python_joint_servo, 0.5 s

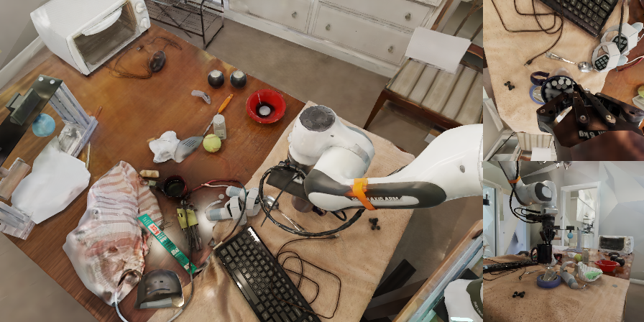R joints 30 16 -13 -119 2 134 84, 553 174 149, -2 -2 -100, 93 38 -2, 8. Camera 359 546 1046, 35 -30 -89, -65 -76 0
arm.servo_j([0.524, 0.274, -0.222, -2.080, 0.044, 2.337, 1.462])
arm.gripper.move(0.008)

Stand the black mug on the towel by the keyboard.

arm.servo_j([0.548, 0.141, -0.238, -2.306, 0.024, 2.455, 1.601])
arm.gripper.move(0.000)
